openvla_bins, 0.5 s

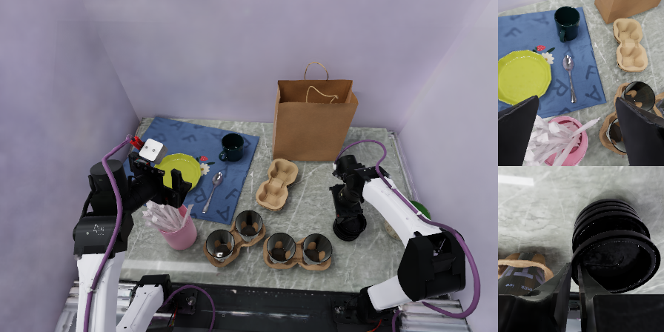R 295 170 899, -1 44 90, 100 -3 3, 9. L -193 32 712, 44 -46 77, 89 34 -31, 87. Camera 935, 0 -56 -83

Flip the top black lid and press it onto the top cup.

100 102 102 123 86 159 20 160 132 139 141 168 159 255
